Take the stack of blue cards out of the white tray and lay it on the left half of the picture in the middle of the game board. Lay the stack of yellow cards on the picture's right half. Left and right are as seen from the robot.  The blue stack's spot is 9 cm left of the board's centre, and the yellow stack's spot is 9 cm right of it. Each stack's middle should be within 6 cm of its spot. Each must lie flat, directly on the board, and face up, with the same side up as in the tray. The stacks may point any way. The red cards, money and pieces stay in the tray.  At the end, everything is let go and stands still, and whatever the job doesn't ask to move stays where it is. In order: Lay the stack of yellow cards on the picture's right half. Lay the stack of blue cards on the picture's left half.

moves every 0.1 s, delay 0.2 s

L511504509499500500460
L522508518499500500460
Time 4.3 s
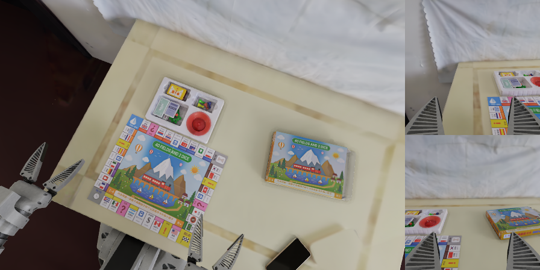C579 R513669216540535585590499457118e425621077 L390671270535536586592503461119e325621122

L525505522500500501477
L525505523499500501500
L527506524
L528506526499500501500
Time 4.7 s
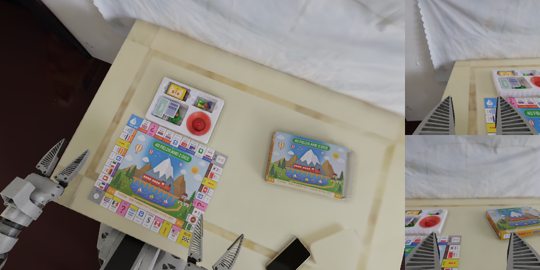C579 R513669216540535585590499457118e425621077 L399675277535540585592502461075e327634130

L518503518
L517502519499500501500
L522507521498500501500
L527507525498500501500
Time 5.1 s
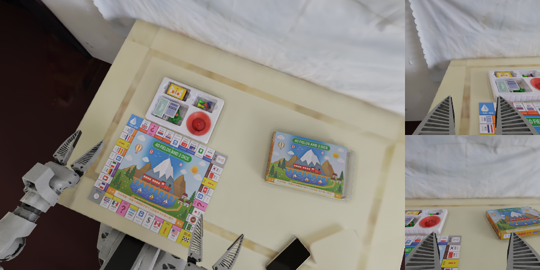C579 R513669216540535585590499457118e425621077 L408678284535542584592502461075e333649143

L518503518
L517502519498499501500
L522507522496499502500
L527506526497500502500
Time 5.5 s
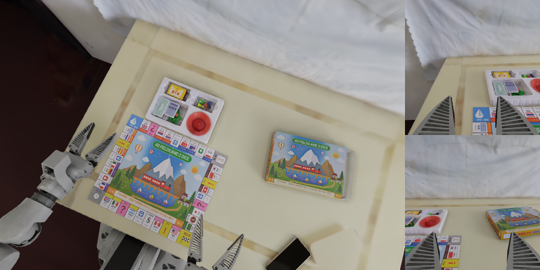C579 R513669216540535585590499457118e425621077 L418682292534547582592502461075e342661158

L518501518
L518502518498500501500
L523507521495499502500
L527506525495499502500
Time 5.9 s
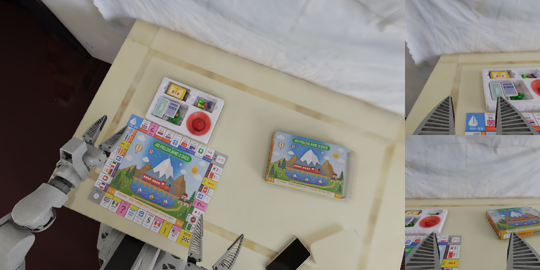C579 R513669216540535585590499457118e425621077 L425685299533550580592502460075e351666171

L518501518
L518502518498500501500
L523507521495500502500
L528506524494500502500
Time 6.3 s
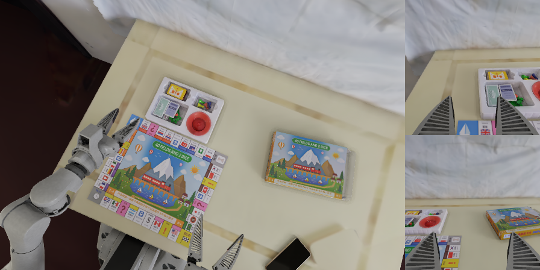C579 R513669216540535585590499457118e425621077 L435689307532557576592502460075e363668186

L519501517497500501500
L518501517497500502500
L522507521494499503500
L532507522492501502500
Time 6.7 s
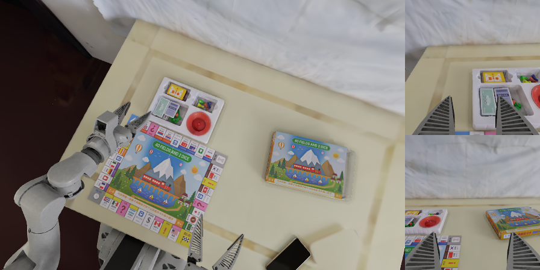C579 R513669216540535585590499457118e425621077 L441691314530561573592502461075e374667195

L530503513493501501500e552483515
L531502514493501501500e544480521
L532505519493501501500
L533504522492501502500
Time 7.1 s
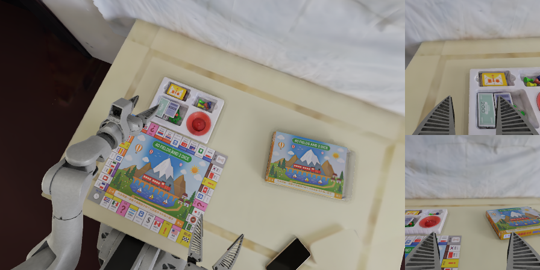C579 R513669216540535585590499457118e425621077 L450695321527569567592503460075e391661202

L522501516497501500500
L509497507
L502498502
hold
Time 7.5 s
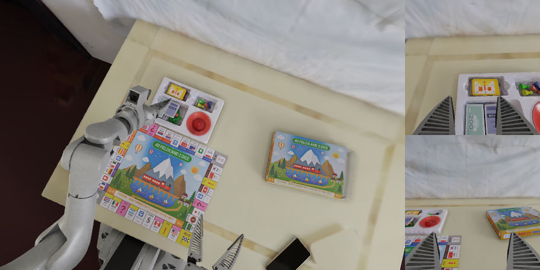C579 R513669216540535585590499457118e425621077 L458697327527573563591501459075e398656211

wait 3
L508505505499500501500
L514509511498500501500
L519508516496500502500
L519507517495500502500
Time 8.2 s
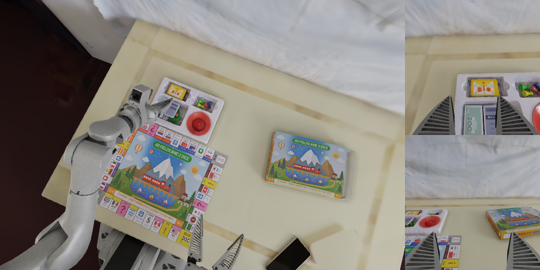C579 R513669216540535585590499457118e425621077 L461699328526574561591501459075e399654214

L515501513497501502500
L512500511496500502500
L512502511495500502500
L511500510496500502500
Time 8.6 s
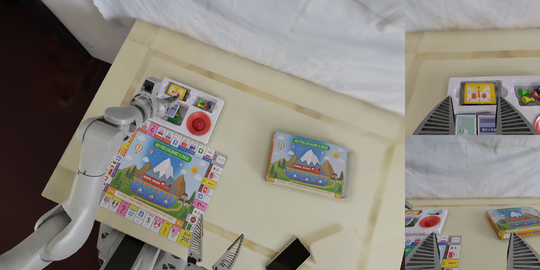C579 R513669216540535585590499457118e425621077 L466703333524580555591501460075e402647224

L509499508497500501500
L507499507497500501500
L507499507497500501500
L507498507
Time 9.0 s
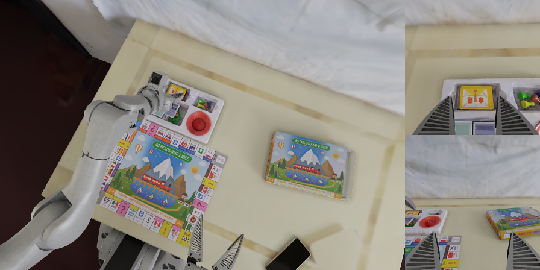C579 R513669216540535585590499457118e425621077 L469705335522584550592500460075e404640231

L506497506499500501500
L505499504498500501500e497486516
L506498505498500501500e496485517
L499500508499500502500
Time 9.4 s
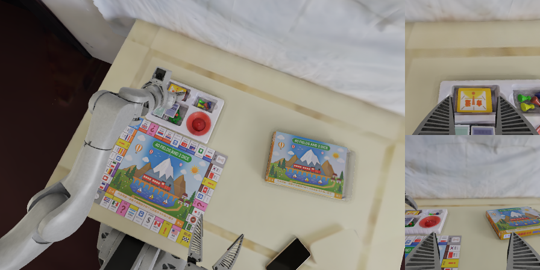C579 R513669216540535585590499457118e425621077 L472706336521586546591499460075e405635236

L500498506
L500497504
L501499502
hold
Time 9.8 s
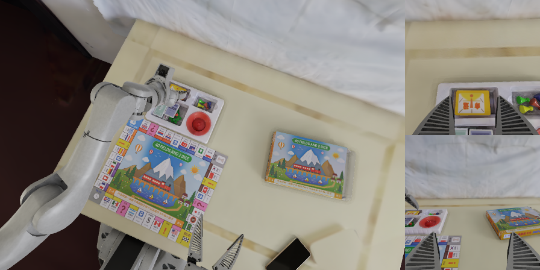C579 R513669216540535585590499457118e425621077 L472706337520587545591501459075e404631240

hold
hold
hold
L500502502
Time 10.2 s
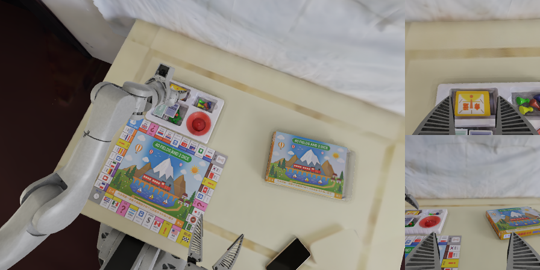C579 R513669216540535585590499457118e425621077 L472706338520587546591500460075e404631241

L500505504
L501510506
L502512507
L502511505
L501509502e491499507
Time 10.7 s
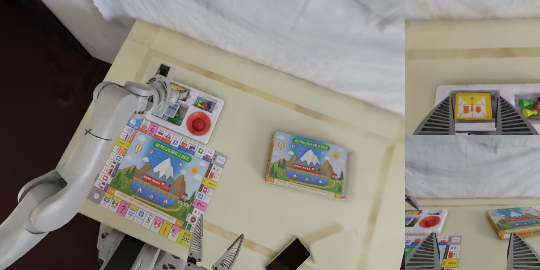C579 R513669216540535585590499457118e425621077 L473710340520587546591500460075e403630242

L500508501e491501506
L492511503
L497509499
L500507498
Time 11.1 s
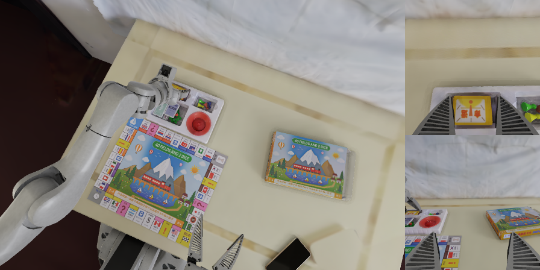C579 R513669216540535585590499457118e425621077 L473712341520587546592500460075e401629244

L500506498
L500504498
L500503498500500500495e494501504
L500503498500500500495e494501504
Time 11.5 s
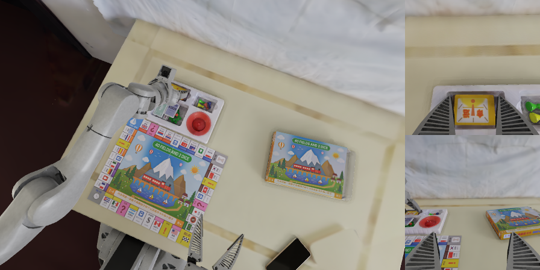C579 R513669216540535585590499457118e425621077 L473714341520587546592500460075e401629245

L493503502500499501494
L498502500500500500494
L499501500500500501494
L498501500500500501494
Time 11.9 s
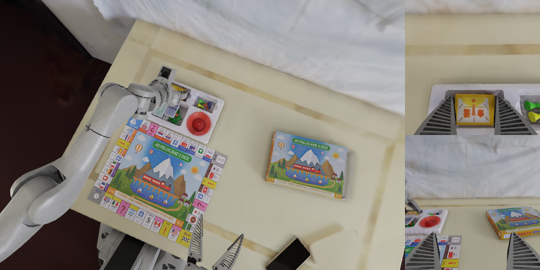C579 R513669216540535585590499457118e425621077 L473714340521587545592499460066e399629245

L499500500500500500495
L499500500500500500495
L500499499500500500507
L500496499
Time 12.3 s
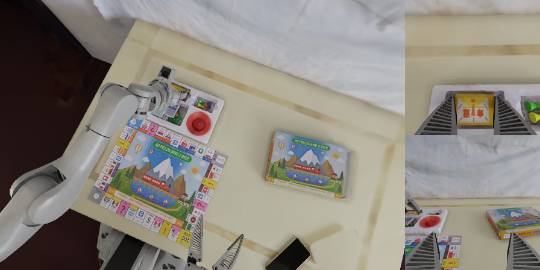C579 R513669216540535585590499457118e425621077 L473714340520587546592500460066e399629245

L500488499
L501483499
L502481500e498495504
L502479501e497494506
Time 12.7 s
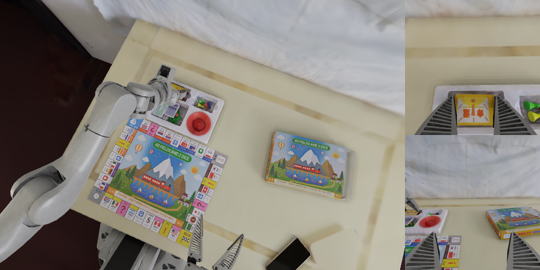C579 R513669216540535585590499457118e425621077 L472711340520587546592501460066e399629245

L497482505
L499488503
L501493501
L502496501
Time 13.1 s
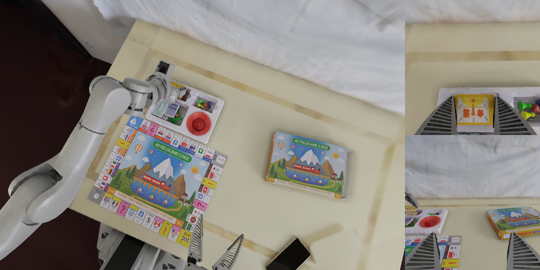C579 R513669216540535585590499457118e425621077 L472705340520587546592500460066e399628246

L502497501
L501497501
L501498501
L501498501
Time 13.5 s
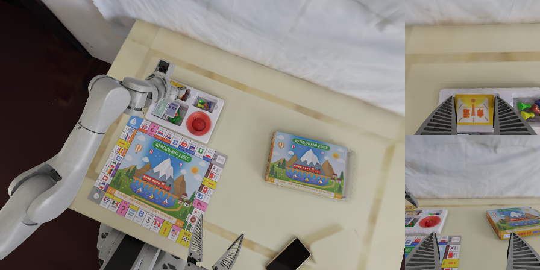C579 R513669216540535585590499457118e425621077 L473704340520587546592500460066e399628246

L501498501
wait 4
L501499485500508500500
L502497471500516500500
L498503463499519501500
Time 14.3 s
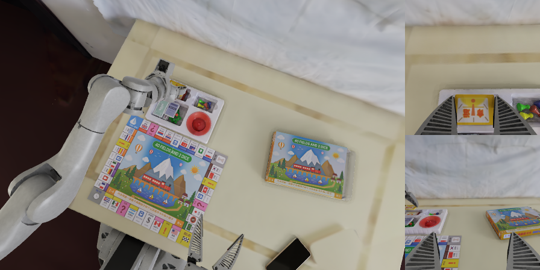C579 R513669216540535585590499457118e425621077 L474702339523586546590500456066e396628247

L488505462500521503500e436494528
L485507469500516504500e449492522
L483510464499518504500e453493517
L485508463500519503500e457492513
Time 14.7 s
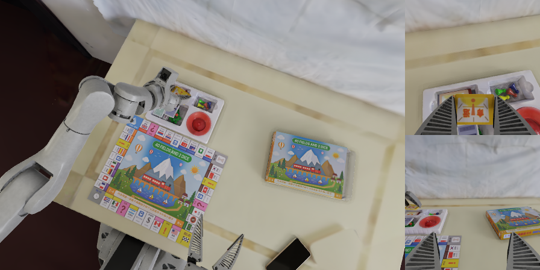C579 R513669216540535585590499457118e425621077 L478701327532586540579498439066e384629251

L488504482501511502500
L494501484501510501500
L501500470500515500500
L499500477500511500500
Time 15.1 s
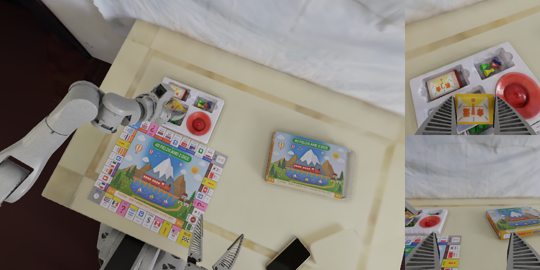C579 R513669216540535585590499457118e425621077 L476703313539587530562500421066e371626256

L497499479501511501500
L500501468500515501500e481481509
L500499477500512500500e483479509
L499495483502510499500
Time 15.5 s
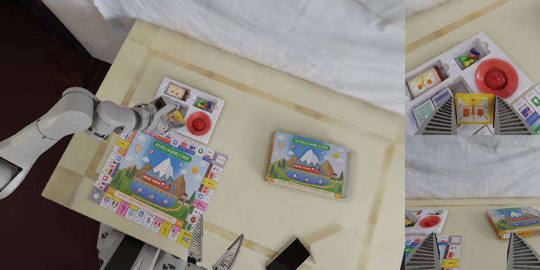C579 R513669216540535585590499457118e425621077 L476704301543588522547499412067e366623257

L501496472501514500500
L500499475501512500500e490481507
L500497477501511500500e490479507
L501495473501513500500
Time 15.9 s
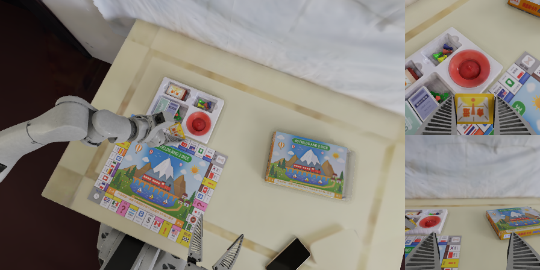C579 R513669216540535585590499457118e425621077 L476704290546587515532499405067e361617260

L502496476501512500500
L502498474501512499500
L502499469501513499500e496481505
L501499469501513500500e498480506
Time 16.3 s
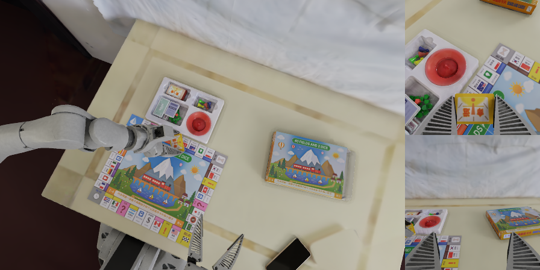C579 R513669216540535585590499457118e425621077 L477703279548587507515499401067e359611262

L503493473501511499500
L503497470501511500500
L502502464501511500500
L502500478501507500500
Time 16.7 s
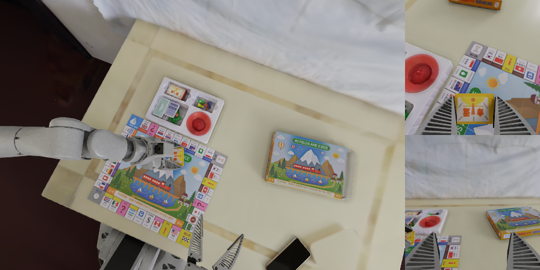C579 R513669216540535585590499457118e425621077 L477703265549587498498499400067e358606263

L501503477500508500500e504490503
L501507470501511500500e506489503
L504503468501513499500
L504508472501514499500
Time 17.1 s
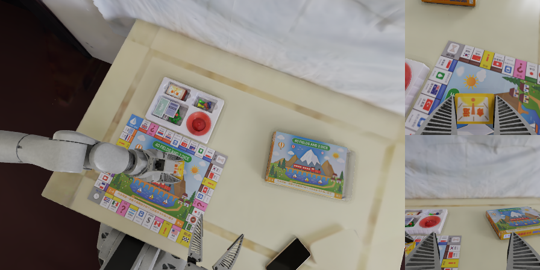C579 R513669216540535585590499457118e425621077 L478705251547588491483499401067e360605264

L503512477500513500500
L502511482500511500500
L503508490501507499500
L502509495501506499500
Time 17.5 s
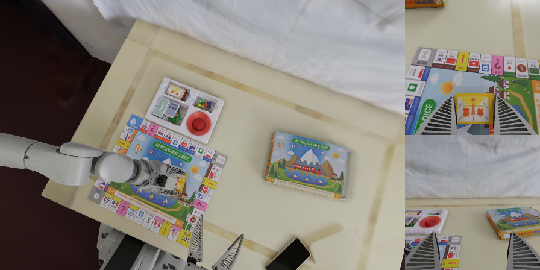C579 R513669216540535585590499457118e425621077 L478709242546587484467500406067e363603264

L500511497500505500500
L500510499500504500500
L500508499501504500500
L500507499500503500500
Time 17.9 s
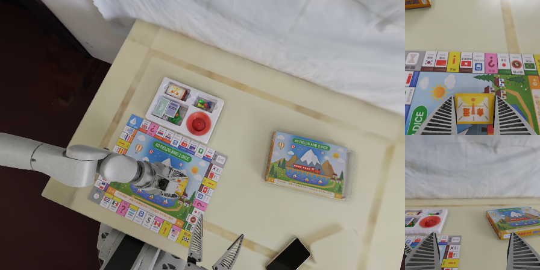C579 R513669216540535585590499457118e425621077 L479713241545587481462500408067e365603264

L501506499
L500506500
L499507499
L498508499
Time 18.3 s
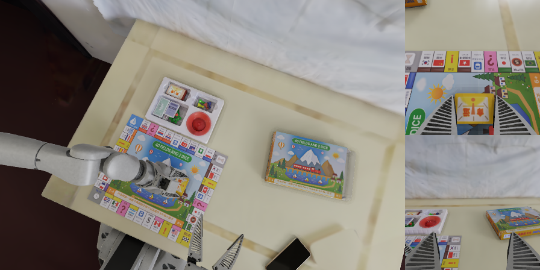C579 R513669216540535585590499457118e425621077 L479714241545587480460500409067e366604264

L498507498
L499505498500501501514
L499504498500501500511
L498503499501500500507
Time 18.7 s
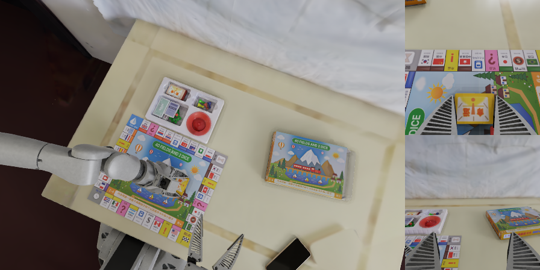C579 R513669216540535585590499457118e425621077 L479716241545587480459500409071e366604264

L498502499
L498503498
L499501499
hold
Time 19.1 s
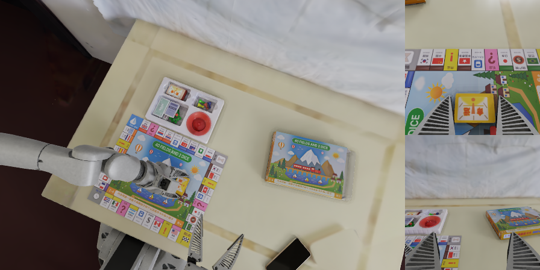C579 R513669216540535585590499457118e425621077 L479716241545587480459500409076e366604264

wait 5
L500494500
L500487500
L500471507501500501500
L499459514502500502500
